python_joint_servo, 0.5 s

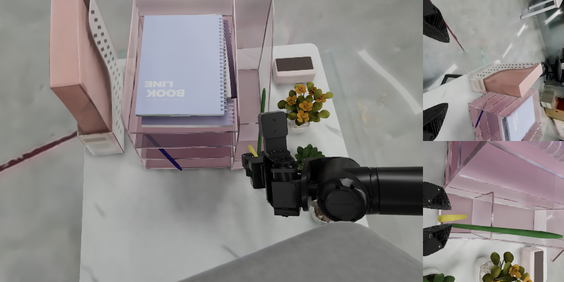R joints -64 -45 101 -115 -106 0 -66, 447 -109 88, 58 2 -81, 3 -100 0, 22. L joints 25 26 73 -153 -5 78 -95, 265 448 373, 75 -29 -59, -36 -93 -1, 92. Camera 142 33 885, 41 -4 -91, -11 -99 0
right.servo_j([-1.116, -0.792, 1.755, -2.010, -1.849, -0.003, -1.147])
right.gripper.move(0.022)
left.servo_j([0.439, 0.457, 1.269, -2.666, -0.081, 1.356, -1.662])
left.gripper.move(0.092)

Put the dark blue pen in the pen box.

right.servo_j([-1.140, -0.839, 1.740, -2.118, -1.870, 0.002, -1.209])
right.gripper.move(0.023)
